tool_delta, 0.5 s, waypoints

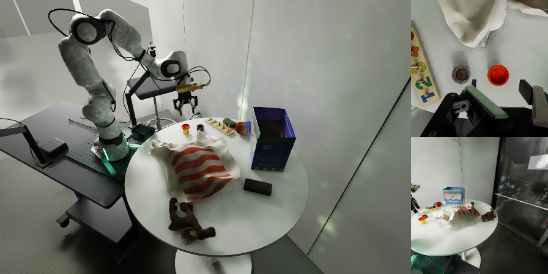R -109 725 1149, 9 96 -27, -92 -2 -38, 72. Camera 857, 0 62 79, 100 0 0

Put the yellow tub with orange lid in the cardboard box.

R488516507501498504501
